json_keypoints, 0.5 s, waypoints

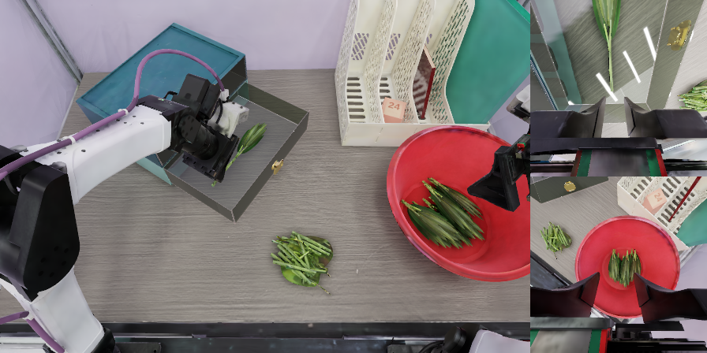R 280 -361 215, 56 48 -68, 64 -77 -2, 71. L 375 131 73, 30 -24 -92, -55 -83 4, 34. Camera -7 4 707, 50 2 -86, 1 -100 -2
{"right": {"points": [213.2, -418.5, 296.7, 251.2, -326.4, 215.9, 309.0, -396.3, 214.3]}, "left": {"points": [338.6, 160.2, 183.6, 359.8, 108.5, 74.1, 389.6, 153.2, 71.9]}}

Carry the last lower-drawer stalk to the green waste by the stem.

{"right": {"points": [213.7, -419.2, 295.9, 251.3, -326.7, 215.2, 309.8, -397.1, 213.6]}, "left": {"points": [342.3, 161.0, 181.0, 368.1, 111.6, 71.3, 397.7, 156.5, 71.3]}}
